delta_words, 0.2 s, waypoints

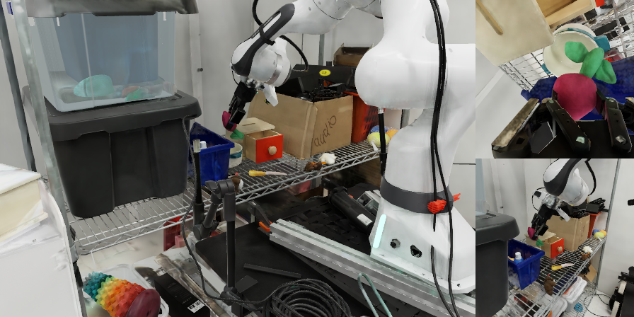R -37 409 1382, -45 87 20, 4 24 -97, 53. Camera 569, 0 37 93, 100 1 0

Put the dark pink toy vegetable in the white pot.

R left 9 down 11 away 11 tipaway 1 cw 1 close 41
